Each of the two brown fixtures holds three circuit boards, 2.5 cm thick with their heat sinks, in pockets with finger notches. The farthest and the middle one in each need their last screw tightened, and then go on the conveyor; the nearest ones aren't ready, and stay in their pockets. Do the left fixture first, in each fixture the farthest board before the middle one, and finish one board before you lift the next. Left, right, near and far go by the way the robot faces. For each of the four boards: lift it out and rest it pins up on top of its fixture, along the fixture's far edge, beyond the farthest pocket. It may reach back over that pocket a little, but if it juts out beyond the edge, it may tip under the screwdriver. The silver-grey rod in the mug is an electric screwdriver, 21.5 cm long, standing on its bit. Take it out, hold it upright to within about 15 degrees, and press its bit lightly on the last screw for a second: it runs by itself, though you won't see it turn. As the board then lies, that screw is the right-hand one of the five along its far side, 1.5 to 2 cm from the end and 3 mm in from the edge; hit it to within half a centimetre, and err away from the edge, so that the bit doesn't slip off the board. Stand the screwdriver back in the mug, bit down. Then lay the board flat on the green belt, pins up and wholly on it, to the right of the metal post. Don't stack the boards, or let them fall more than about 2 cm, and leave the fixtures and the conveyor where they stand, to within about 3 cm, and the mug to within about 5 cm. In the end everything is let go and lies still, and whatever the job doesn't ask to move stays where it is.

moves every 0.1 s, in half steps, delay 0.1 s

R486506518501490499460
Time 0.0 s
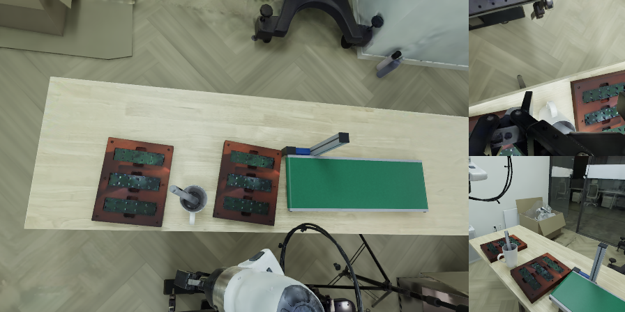C575 R516667213474596493406476524088e562558111

R473514536504480499460
R456522556506470497462
R443528571507464496472
R437534579507460493481
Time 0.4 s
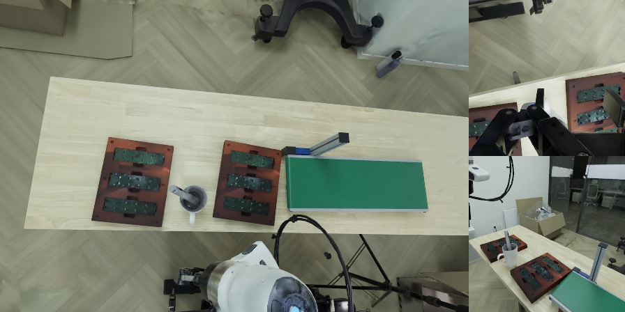C575 R512668218475597493404476513057e561556117

R434536585507456493491
R434538588507456493500
R434536588506456495500
R435536589506456495500
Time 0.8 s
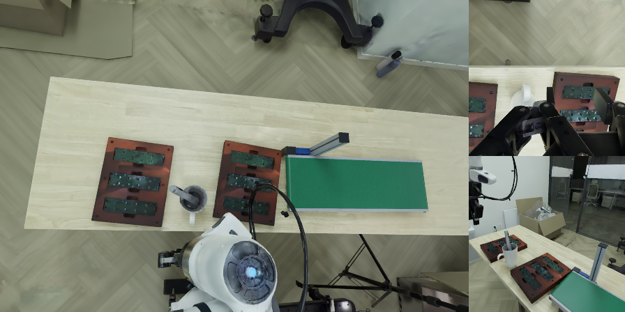C575 R503673228479598493403478492047e556554134

R434536588507456496500
R434536588509456495500
R434536588509456495500
R435536586509456495500
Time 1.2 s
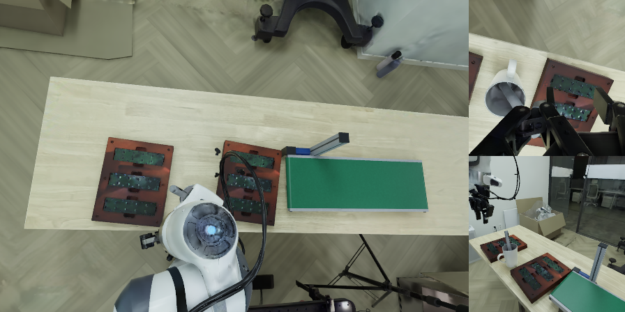C575 R495677239483598492406482471047e551556149

R434536588509456498500
R437538588509456498500
R438542589509456498500
R441544589509456495500
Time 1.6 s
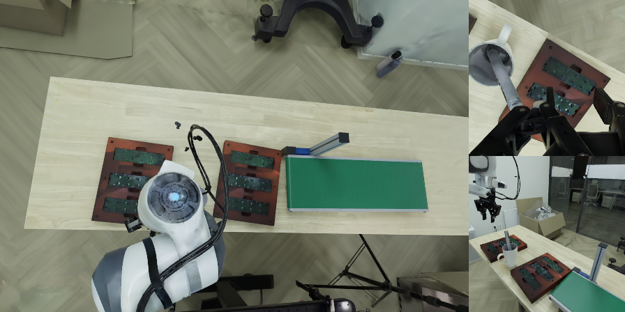C575 R487682250486599493414485451047e546560163

R442546591509454495500
R444548589510454496500
R446550590509454498500
R449552590509456498500
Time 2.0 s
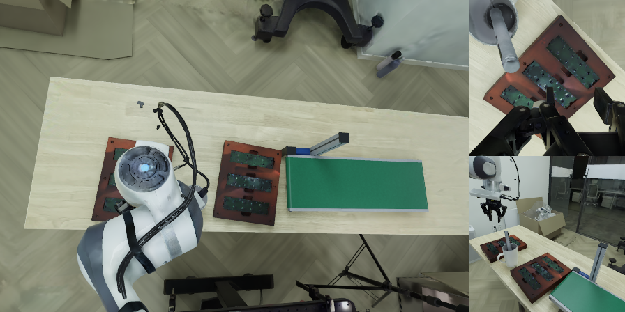C575 R480688262490599495426489433047e542566175

R451554591509456498500
R452556590510456496500
R453558588509456495500
R456560589509456495500
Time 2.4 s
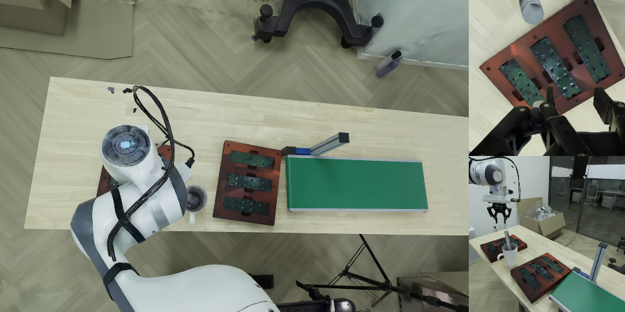C575 R474695273493600498442494419047e537575186

R459562589509454495500
R465564589507454496500
R468564586507456496500
R471566586506456495500
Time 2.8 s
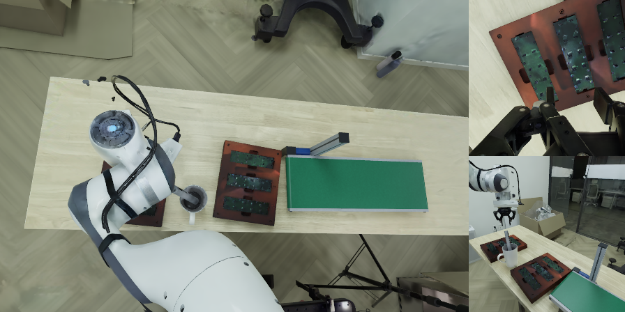C575 R469704285494600501461499408047e533586195

R471564584507456493500
R474570575506462495500
R477570564505468493500
R481566553503474494500
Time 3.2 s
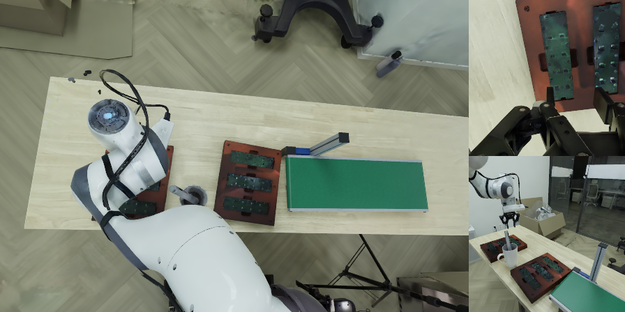C575 R466714295495600504479503402047e530597202

R484556545503478494500
R488542535502482496500
R493534525502486496500
R496528517502490496500
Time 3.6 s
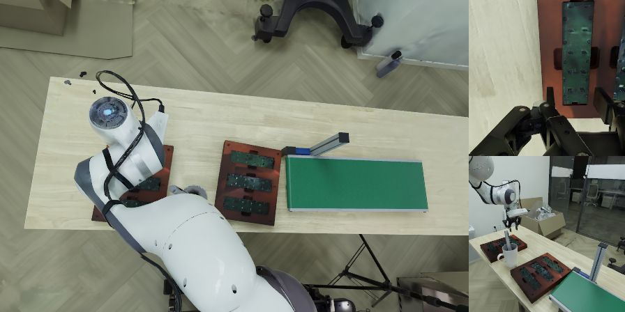C575 R464721299495600505486504401047e528606206

R499524511500494494500
R500522508499494496500
R501522507499494496500
R503522506499496496500
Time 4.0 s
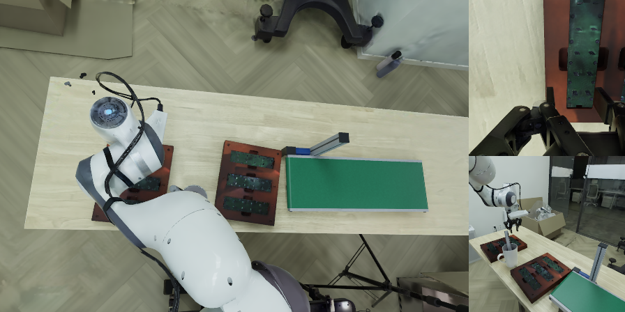C575 R463724301495600505489505401047e527610207

R504518504500496494500
R503514503
R503510503
R503506503
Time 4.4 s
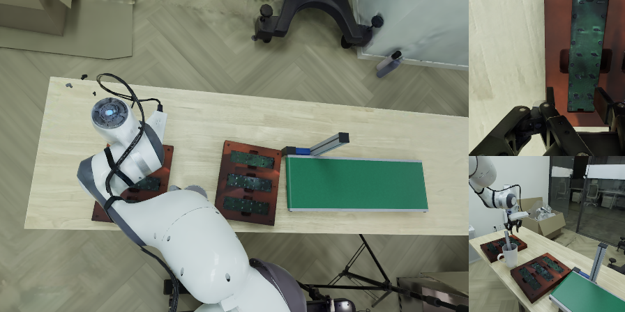C575 R463727301496600505489504401047e527612208

R506504503
R506504503
R507504505
R506504503
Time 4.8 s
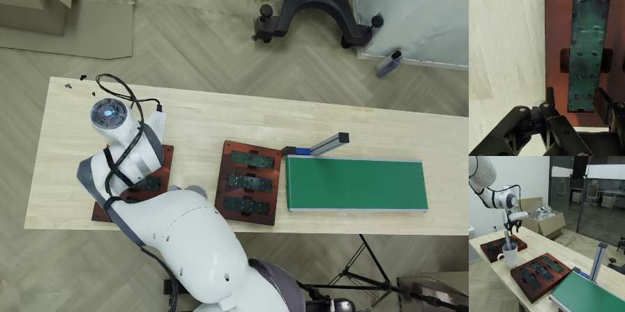C575 R463727301496600505490505401047e526612208

R504502502
hold
hold
hold
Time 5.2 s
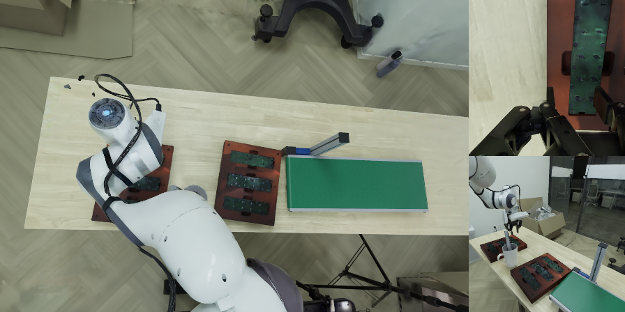C575 R463727301498600505490505401047e526613207

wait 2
R506512495
R512520489497500500500
R515526487
R515526487
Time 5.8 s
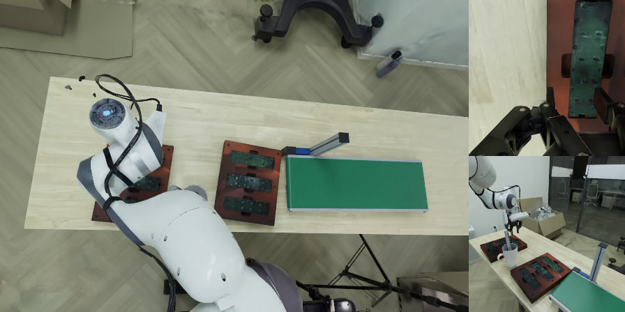C575 R464729301499600505491505401047e526614208

R512522486497500500500
R512518486
R510516488
R512516486
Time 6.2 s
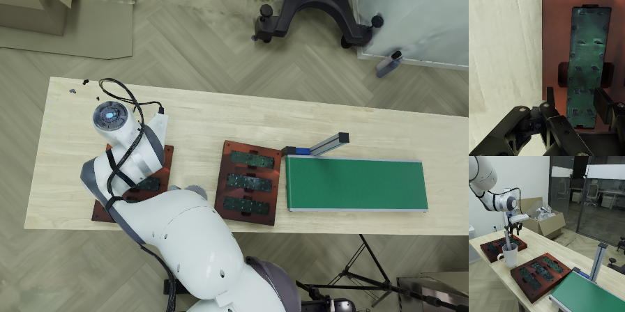C575 R466732300500600503491503400047e526615208

R512516486499500501500
R509512489
R506506492
R505502493
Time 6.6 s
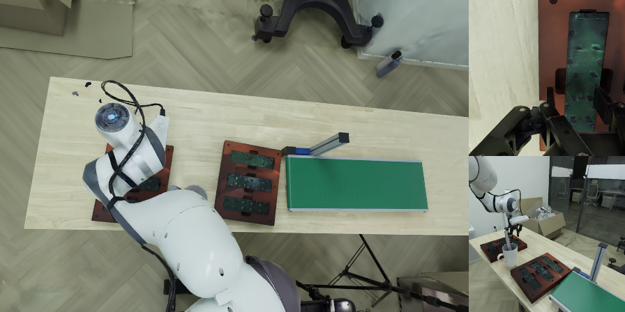C575 R467734299500600502491502400047e526615208

R505500493
R505500493
R505500493
R503500494
R500498494
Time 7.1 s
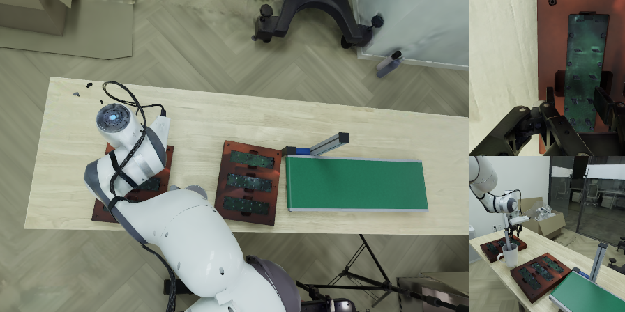C575 R467735299500600502491502400047e526615208

R499494493
R497492494
R497490494
R497494497
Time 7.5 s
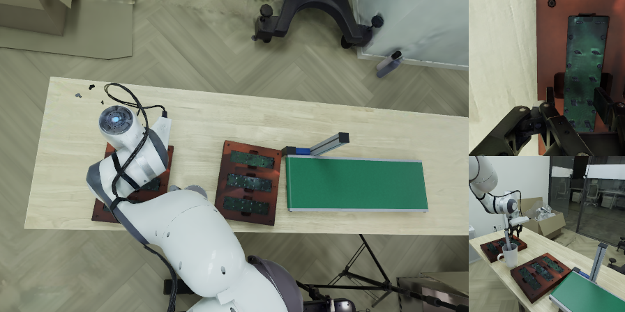C575 R467735298499600503491503400047e527614208

hold
hold
hold
hold
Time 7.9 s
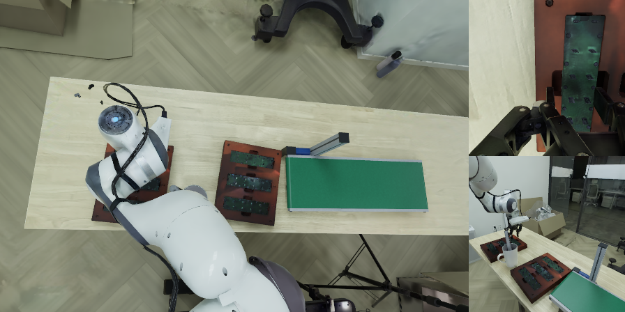C575 R467734298499600503491503400047e527614208

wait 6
R499510499
R500516494499502499500
R500524492
R503528489496502498500
R502522493
R500518494
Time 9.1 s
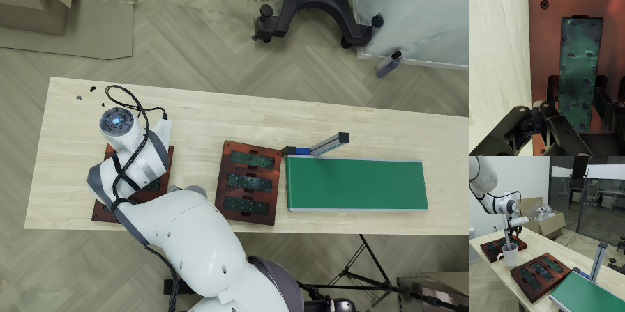C575 R468737296500600501491501400047e527615208

R502514496
R500514497
R500514497499502499500
R500514497
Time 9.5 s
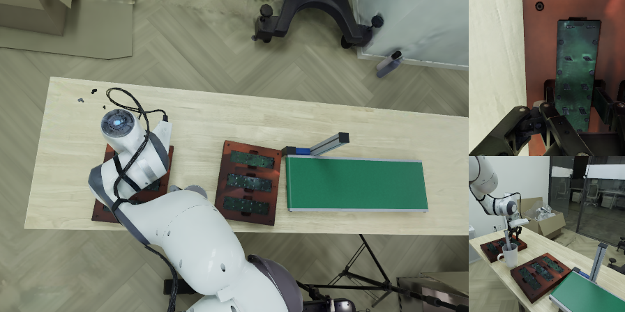C575 R468739296500600500491500400047e527615209

R500512497
R499512499
R499510501
R499510501
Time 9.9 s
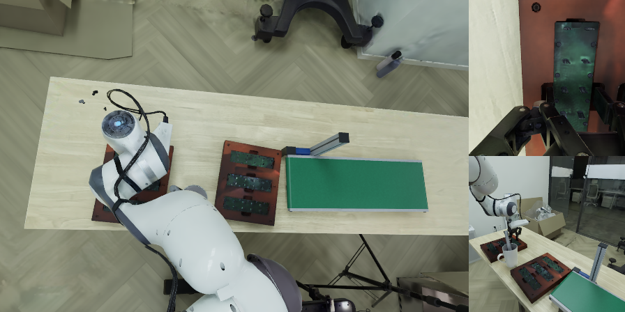C575 R469740295500600500491500400047e527616209

R497512503
R496512504
R496512504
R496510504
